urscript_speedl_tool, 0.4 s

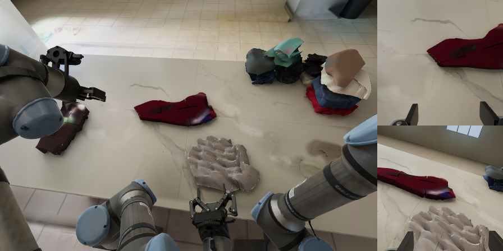R 52 631 152, 1 35 93, 96 -25 9, 87. L -353 450 416, 7 88 47, 99 -1 -13, 76. Camera 875, -3 84 54, 100 4 0

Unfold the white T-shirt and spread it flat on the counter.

halt
